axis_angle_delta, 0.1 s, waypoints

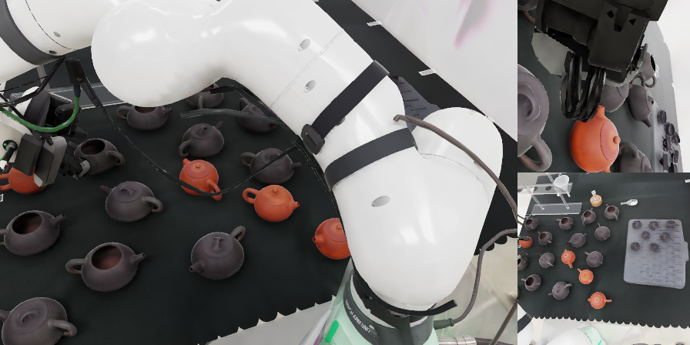R 451 360 151, 10 -76 -64, 99 13 1, 66, tips -11 -84 261, -13 9 267, -38 -48 187, -55 -49 184, -73 -50 175. Camera -247 307 724, 66 -27 -70, -35 -94 4

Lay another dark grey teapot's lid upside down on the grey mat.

position: -1.9 -2.0 -3.0; rotation: 0.91 -0.07 -0.42 0.8; gripper: 7.2; thumb: 0.0 0.2 0.0; index: 0.0 -0.2 0.0
